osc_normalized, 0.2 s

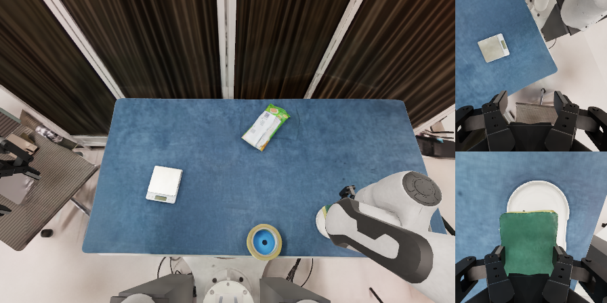R 314 -367 77, 0 -1 -100, -98 -19 0, 55. L 281 358 432, 0 0 -100, -89 46 0, 60. Camera 194 -12 846, 38 2 -92, 3 -100 0

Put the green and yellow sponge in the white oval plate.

[-0.001, -0.001, -0.002, 0.000, 0.000, 0.000, 0.65, 0.000, 0.000, 0.000, 0.000, 0.000, 0.000, -0.42]
